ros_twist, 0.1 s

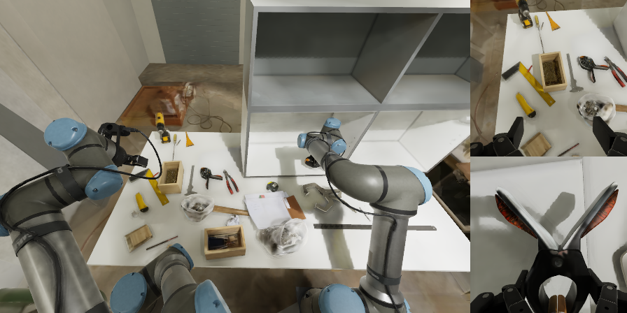R 737 -465 70, 0 1 -100, -100 0 0, 74. L 371 397 418, 49 1 -87, -1 -100 -2, 88. Camera -88 1 966, 69 2 -73, 4 -100 1

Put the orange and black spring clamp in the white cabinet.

right_twist: {linear: {x: 0.003, y: 0.001, z: -0.010}, angular: {x: 0.00, y: 0.00, z: 0.00}}
right_gripper: {position: 0.034}
left_twist: {linear: {x: 0.000, y: 0.000, z: 0.000}, angular: {x: 0.00, y: 0.00, z: 0.00}}
left_gripper: {position: 0.088}
